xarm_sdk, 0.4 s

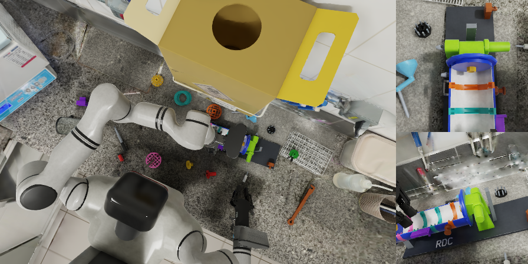R 167 -289 66, 82 22 -53, 9 -96 -27, 26. L 284 -132 103, 2 -25 -97, -100 -8 0, 24. Camera 216 -84 933, 10 4 -99, 41 -91 0
right.set_servo_cartesian([167.2, -289.5, 65.6, -152.6, -53.5, -17.6])
right.set_gripper_position(352)
left.set_servo_cartesian([284.5, -131.8, 102.7, 179.9, -14.7, -85.4])
left.set_gripper_position(333)

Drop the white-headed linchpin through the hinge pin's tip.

right.set_servo_cartesian([139.9, -292.5, 51.9, -163.1, -57.2, -12.1])
right.set_gripper_position(355)
left.set_servo_cartesian([284.5, -132.1, 102.6, 179.9, -14.7, -85.4])
left.set_gripper_position(337)
